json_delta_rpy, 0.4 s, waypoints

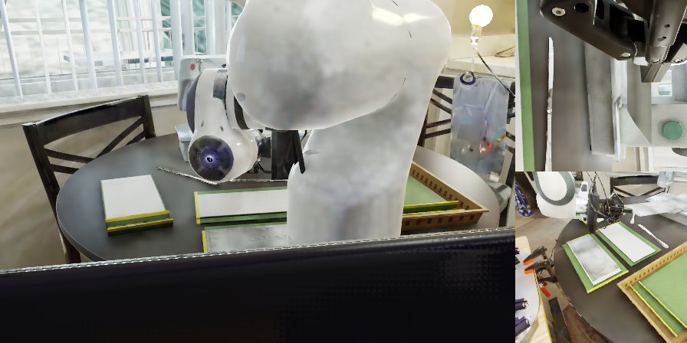R 574 -9 145, 91 -36 -20, 20 -3 98, 1. Camera -407 143 433, 93 -14 -34, -15 -99 0

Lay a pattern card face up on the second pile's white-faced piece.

{"arm": {"position": {"x": -15.1, "y": 48.7, "z": 21.9}, "rotation": {"roll": 0.3, "pitch": 1.5, "yaw": -27.8}, "grip": 0.00}}
